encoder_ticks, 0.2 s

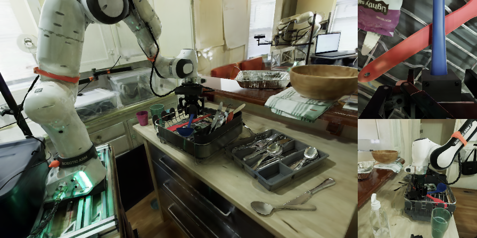R joints -1 25 18 -118 -13 140 -24, 557 172 103, -2 -3 -100, -78 63 0, 68. Camera 179 -651 515, 30 85 -43, 92 -38 -10
2041,2330,2258,705,1894,3638,1770,68

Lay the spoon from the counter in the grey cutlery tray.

2035,2309,2267,707,1908,3616,1759,68
